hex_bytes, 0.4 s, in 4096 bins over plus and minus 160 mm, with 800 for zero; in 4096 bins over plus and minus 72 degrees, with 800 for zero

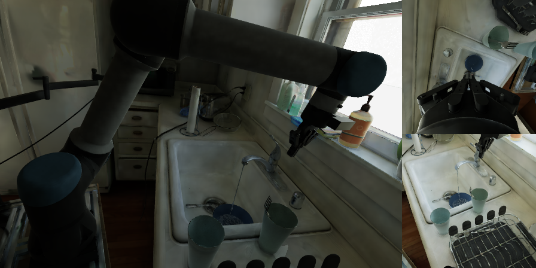R 336 273 543, -16 98 9, -85 -9 -52, 1. Camera 525, 6 42 90, 99 -14 0

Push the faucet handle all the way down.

4C759C7E68B9887C47FFF
